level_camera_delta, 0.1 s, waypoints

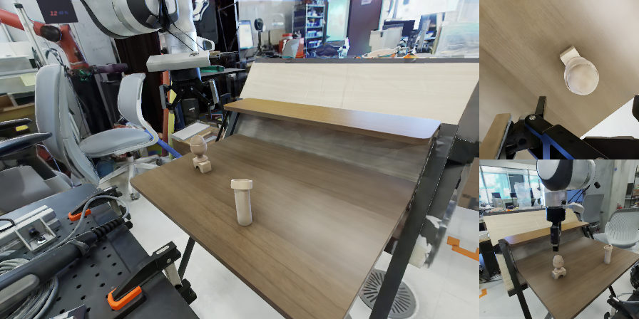R -145 183 631, 0 100 1, -100 0 -4, 88. Camera 336, -4 45 89, 100 9 0

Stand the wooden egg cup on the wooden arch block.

R498499499498499500501
